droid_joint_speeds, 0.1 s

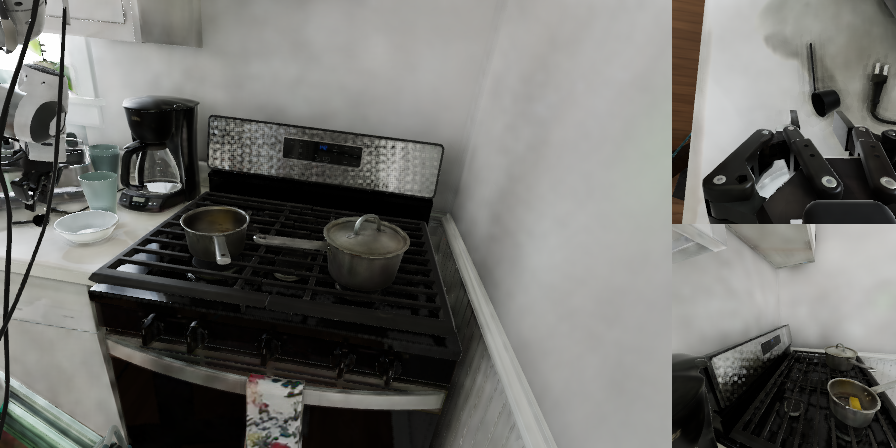R joints -20 19 61 -140 -1 158 106, 363 398 79, -7 35 -94, 92 39 8, 39. Camera -107 -603 480, 85 34 -41, 41 -91 10

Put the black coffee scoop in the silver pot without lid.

[-0.03, 0.16, 0.03, 0.08, 0.04, -0.04, -0.09, 0.55]
